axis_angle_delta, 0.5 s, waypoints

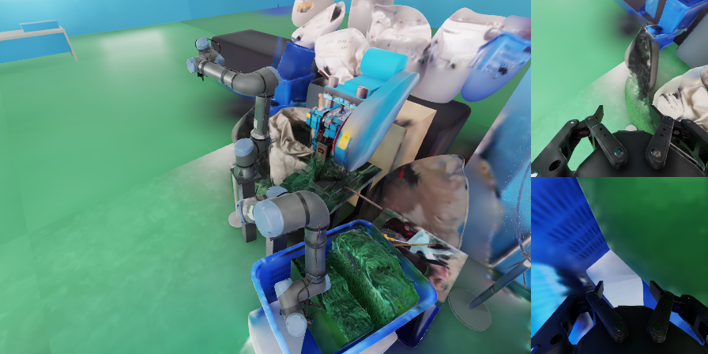R -87 -614 -140, 29 37 -88, 72 -69 -6, 88. L -20 796 478, 15 46 -88, 94 -35 -3, 87. Camera -424 -998 1151, 32 68 -66, 91 -42 0

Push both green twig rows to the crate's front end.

right position: 2.2 0.5 -0.2; rotation: 0.37 -0.48 -0.79 4.6
left position: 0.0 0.0 0.0; rotation: -0.35 -0.66 0.67 0.1
